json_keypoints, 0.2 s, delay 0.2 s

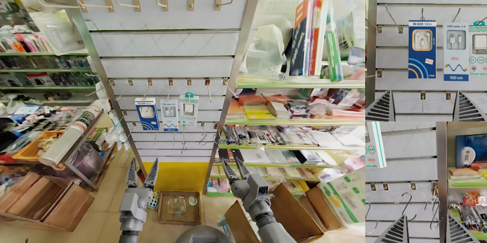R 536 -37 1348, 97 14 -22, 13 -99 -6, 56. L 503 355 1394, 99 1 12, 1 -100 -1, 94. Camera 196 177 1901, 75 3 -66, 2 -100 -1
{"right": {"points": [419.7, -53.4, 1374.3, 530.9, 0.7, 1350.8, 540.5, -74.7, 1345.8]}, "left": {"points": [384.1, 353.7, 1379.1, 503.9, 298.0, 1393.4, 502.5, 412.1, 1394.1]}}

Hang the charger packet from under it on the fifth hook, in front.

{"right": {"points": [394.7, -129.7, 1296.2, 503.0, -79.6, 1252.9, 506.6, -162.1, 1245.7]}, "left": {"points": [384.1, 353.7, 1379.1, 503.9, 297.1, 1393.4, 502.5, 412.8, 1394.1]}}
